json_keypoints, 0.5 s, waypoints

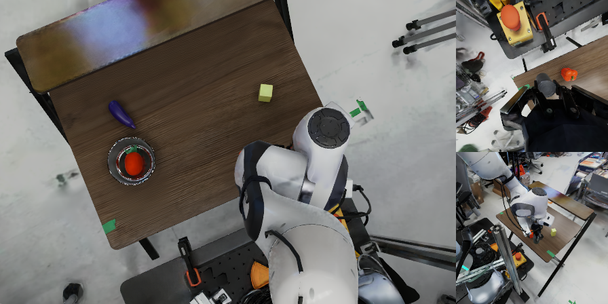R 438 -181 138, -1 1 -100, 36 93 0, 43. Camera 370 19 1317, 12 -5 -99, -37 -93 0
{"arm": {"points": [439.5, -182.2, 258.3, 426.6, -210.6, 138.3, 449.2, -151.8, 138.5]}}

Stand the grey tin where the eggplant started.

{"arm": {"points": [548.5, -265.4, 217.7, 542.1, -274.7, 97.7, 551.6, -253.4, 97.8]}}
